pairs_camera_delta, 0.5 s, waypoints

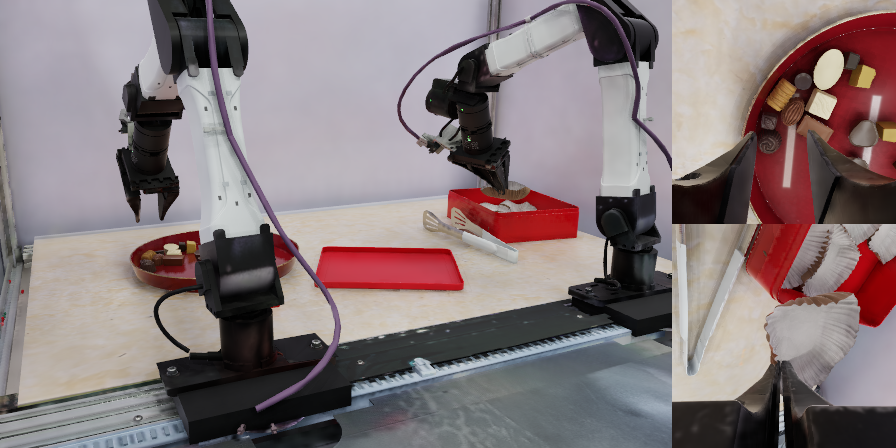R 321 -73 1220, 25 74 62, 62 -62 49, 2. L -337 -22 1111, -30 61 73, 88 -12 47, 37. Camera 367, 0 -97 -26

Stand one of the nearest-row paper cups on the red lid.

R: position x=-160 y=+57 z=-113 rotation rx=+1.4 ry=-39.1 rz=-8.6 grip=-2 | L: grip=+1
